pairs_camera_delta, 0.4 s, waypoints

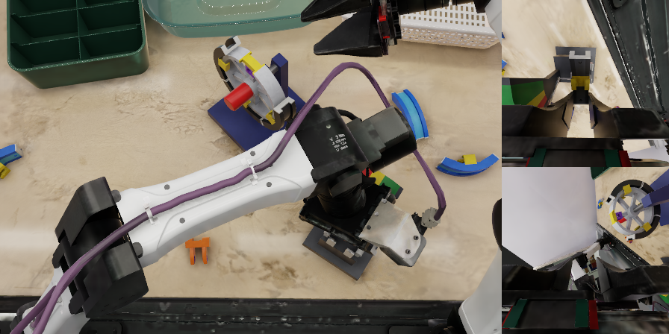R 79 -163 600, -93 8 35, 35 47 81, 54. L 120 73 750, 32 50 80, -56 78 -27, 30. Camera 848, -1 -33 -94

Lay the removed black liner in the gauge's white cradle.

R: position x=+0 y=+0 z=+0 grip=+1 | L: position x=+3 y=+7 z=+3 rotation rx=-0.4 ry=-0.5 rz=+0.7 grip=-13
